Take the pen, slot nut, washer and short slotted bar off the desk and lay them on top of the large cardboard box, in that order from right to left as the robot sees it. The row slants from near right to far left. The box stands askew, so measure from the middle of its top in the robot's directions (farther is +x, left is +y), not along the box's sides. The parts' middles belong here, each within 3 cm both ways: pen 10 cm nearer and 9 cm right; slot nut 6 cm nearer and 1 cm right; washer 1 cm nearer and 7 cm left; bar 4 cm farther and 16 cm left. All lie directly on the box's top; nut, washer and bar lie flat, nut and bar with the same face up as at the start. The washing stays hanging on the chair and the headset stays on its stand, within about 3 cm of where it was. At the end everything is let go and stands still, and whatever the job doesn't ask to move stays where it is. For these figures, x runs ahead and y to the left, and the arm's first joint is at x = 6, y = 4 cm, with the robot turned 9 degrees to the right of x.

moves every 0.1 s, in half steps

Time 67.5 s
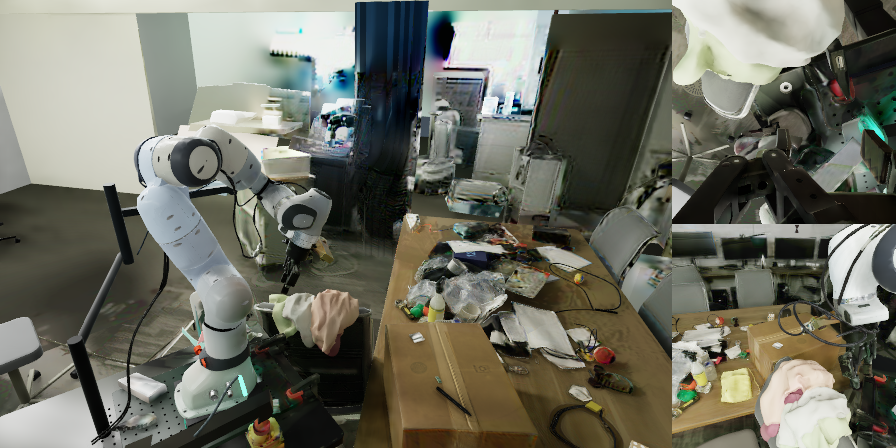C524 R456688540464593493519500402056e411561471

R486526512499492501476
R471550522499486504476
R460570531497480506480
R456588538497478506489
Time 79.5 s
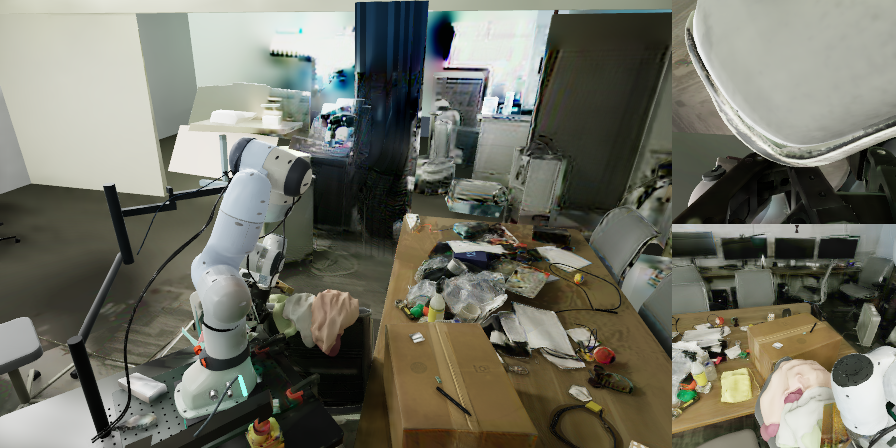C524 R423734545472592472569499427032e457574506

R502500504
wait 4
R497504503
R494508503
R493512502
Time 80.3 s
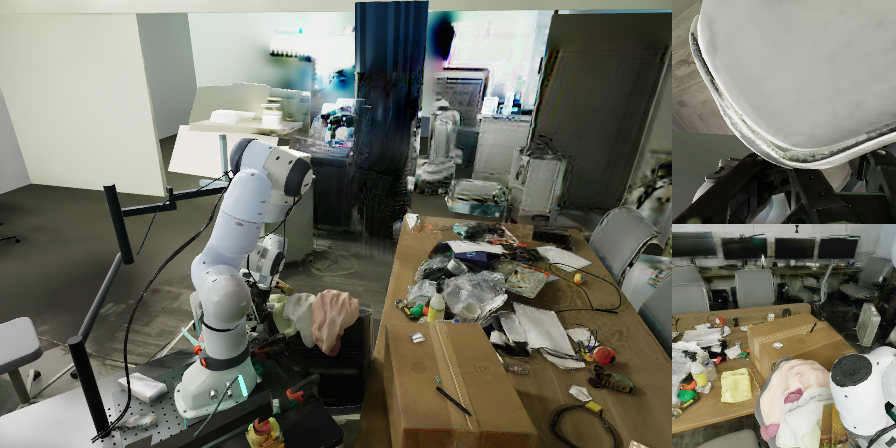C524 R423735546471592473568500427032e458575506

R493514502
R493514502
R494514500
R496512502
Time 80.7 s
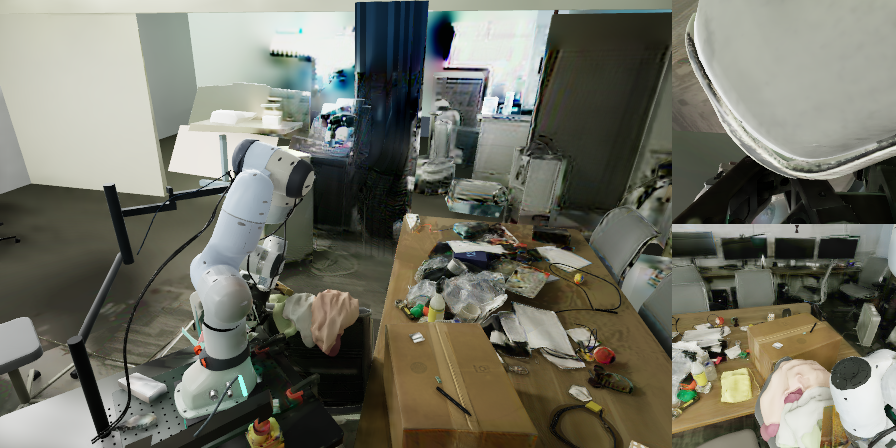C524 R422736545470591473568500427032e459576508

R497512500
R499508501
R499506501
R500504503
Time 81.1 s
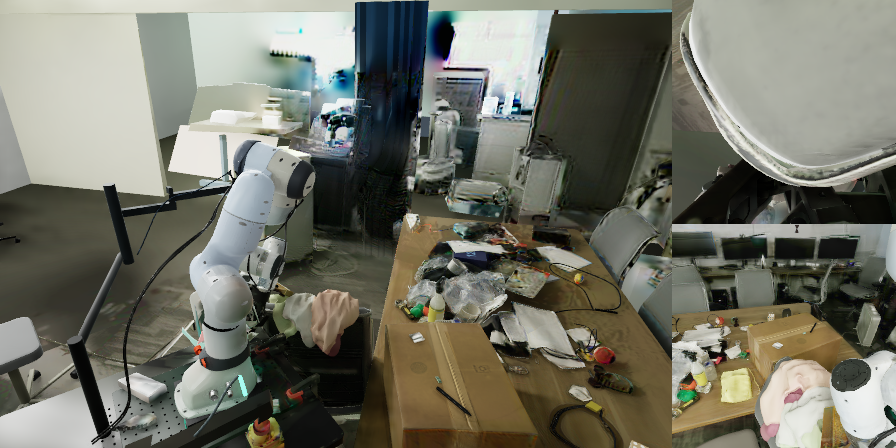C524 R422737545470591473568500427032e459577508

R500504503
R500504503
R500504503
hold
hold
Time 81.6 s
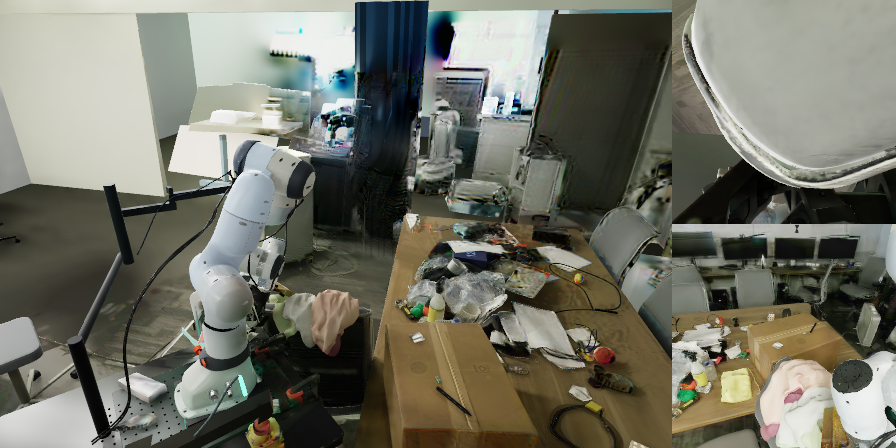C524 R422737545471592473569500427032e459577509

hold
hold
R499502501500500500468
R499502501500500500468
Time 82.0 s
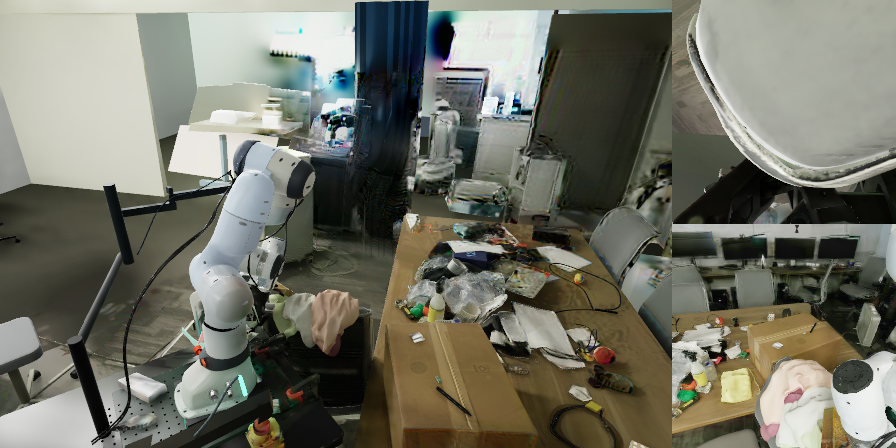C524 R422737546471592473569500427024e459577509

R500502500500502500472
R501502496499502501481
R503502494499502501481
R503502494499502501481
R507492498
R510480501
R529464489500506500490
R549448477500510500490
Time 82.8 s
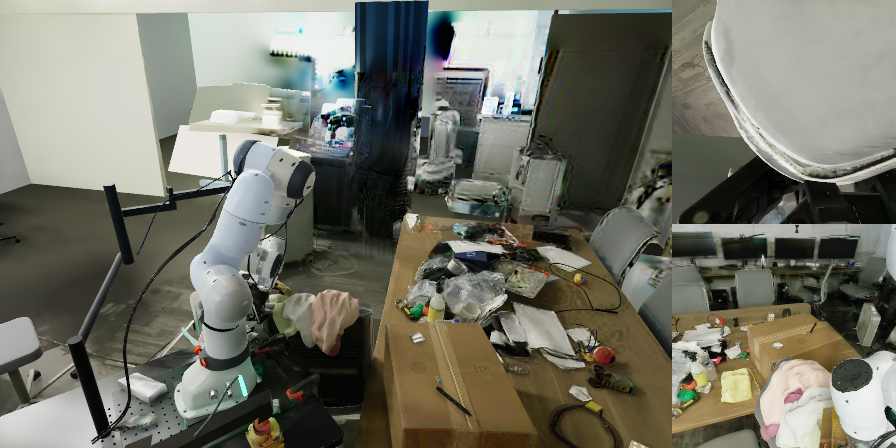C524 R422737547471592474568501426019e459577508

R566432458497512500490
R580422441496514499490
R574410435492524503490
R567404434486532506490
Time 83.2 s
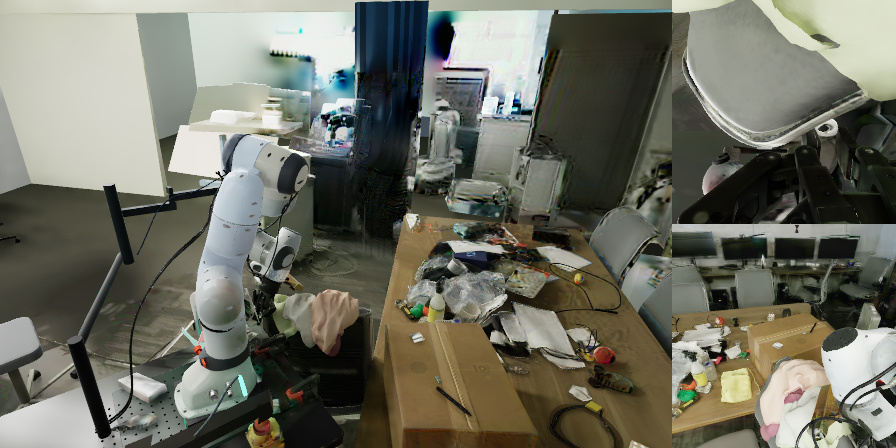C524 R429727546463590478558504419019e456570497

R577398446483532509490e324440451
R593396458483530512490
R607390485486526515490
R612386509489524520490
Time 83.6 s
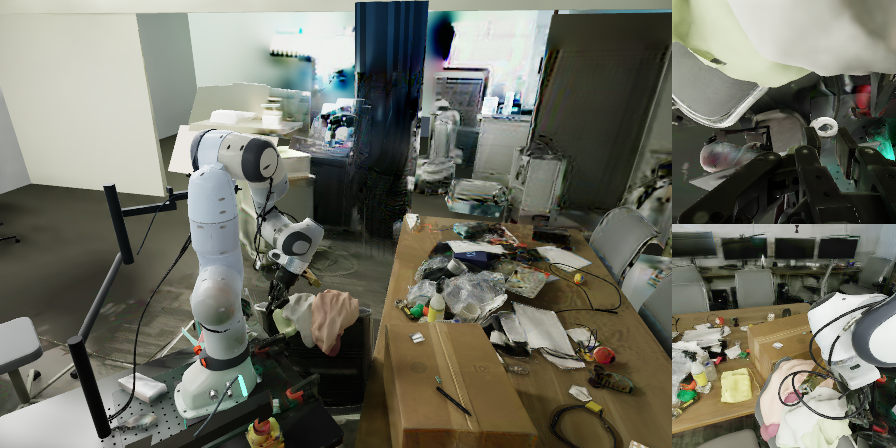C524 R444712541454586478541499409019e439563490

R614388524492526526490
R614394530494526530490
R604412523494528527490
R591430519495528523490e596518464
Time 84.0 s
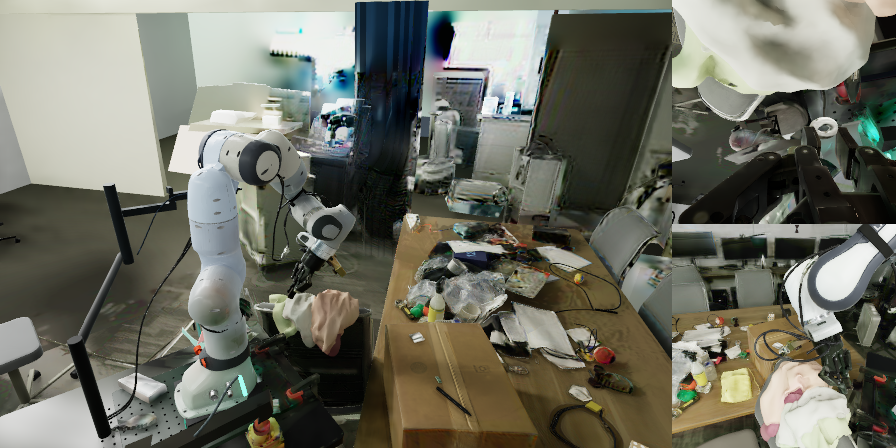C524 R462697545444581483528499404019e443563487

R581444515497528521490e593520461
R553458511496520519490
R557464504501526514490
R557472498500528508490
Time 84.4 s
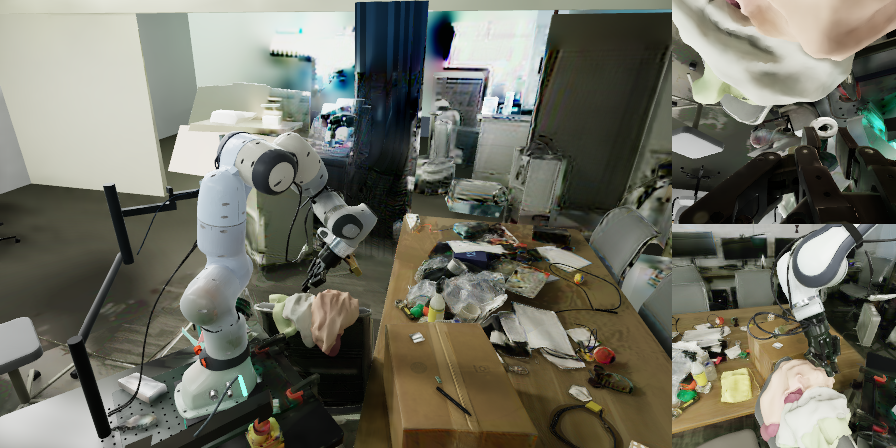C524 R473693547439578489517500401019e452565484

R559474492500528506490
R542476493500522506490
R535478492500520506490
R528482493502518504490
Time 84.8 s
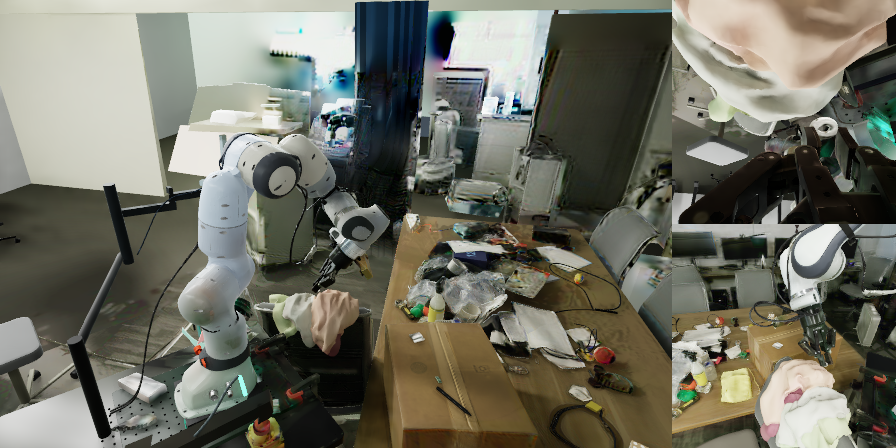C524 R482692545439579497504499400019e455566481

R525482493502516504490
R523482496502516504490
R518484498504514504490
R516484501504514504490
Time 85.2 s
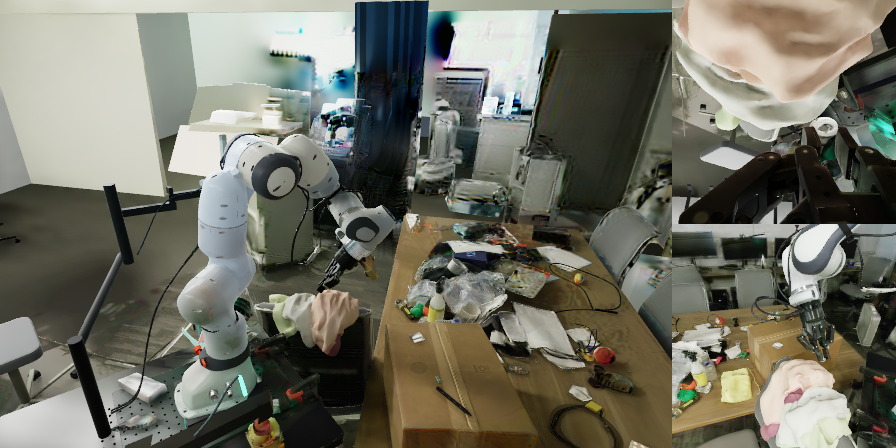C524 R487691544439580501497498400019e455566480

R513486501504512504490
R516486501503512503490
R516488501503512503490
R511488502503510503490
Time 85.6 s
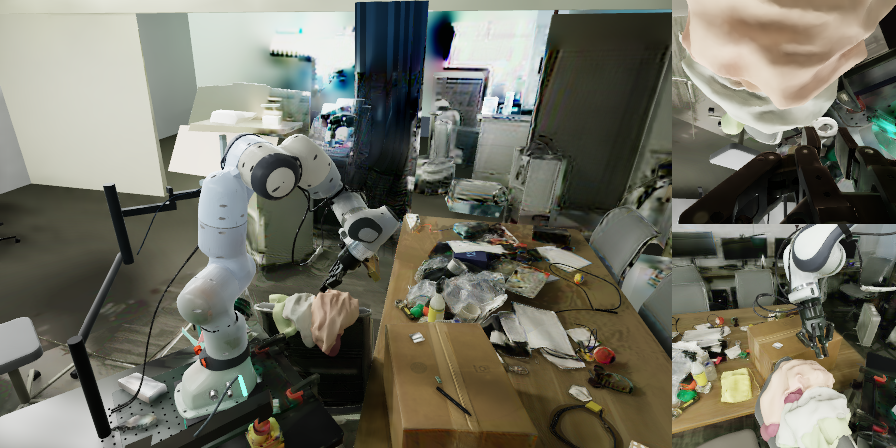C524 R490691543440580503493498400019e455566480

R504488504504508504490
R500490506504506504490
R497490506504506504490
R497490506504504504490
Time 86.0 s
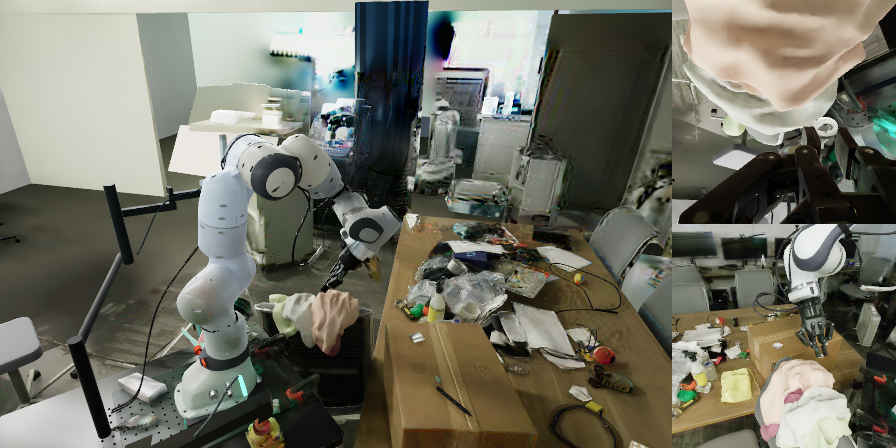C524 R490691543440580504491498400019e455566479

R497490506504504504490
R497492503504504504490
R497492503
R497494500
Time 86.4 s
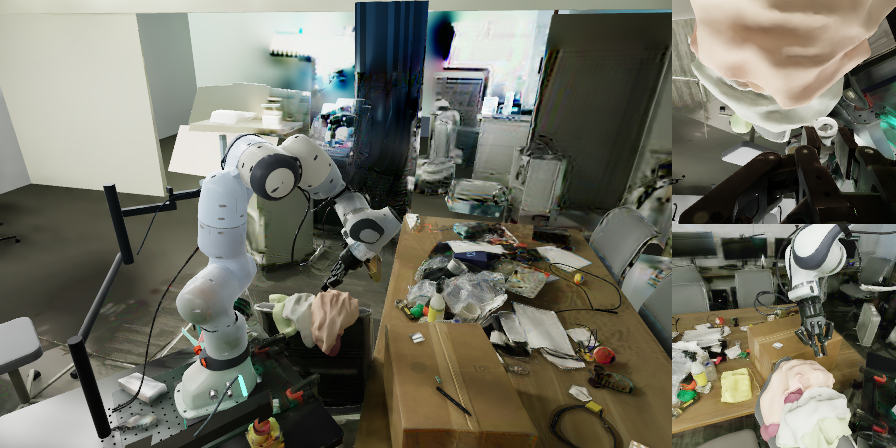C524 R491690544439579507488499401019e455566479

R496496499
R494496497
R494496497
R497498497
